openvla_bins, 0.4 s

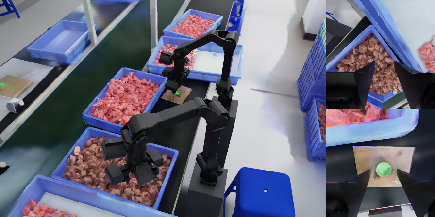R 75 -108 1484, -5 71 71, 47 -60 64, 61. L -101 238 915, -14 76 64, -84 25 -48, 43. Camera 968, -1 -73 -68

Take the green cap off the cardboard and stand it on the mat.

127 136 135 128 125 125 62 128 128 128 128 128 128 127
